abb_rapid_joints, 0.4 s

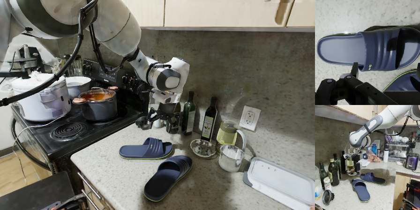R joints 14 29 -5 -102 13 121 127, 602 137 130, -18 14 -97, 78 -58 -22, 87. Camera 174 -359 559, 58 70 -41, 78 -62 3
MoveAbsJ [13.8,29.5,-4.8,-101.7,13.1,121.5,127.4], vmax, fine, tool0;
g_MoveTo 87.2;

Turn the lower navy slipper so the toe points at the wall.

MoveAbsJ [14.3,32.4,-4.3,-103.6,13.7,126.1,126.2], vmax, fine, tool0;
g_MoveTo 87.6;
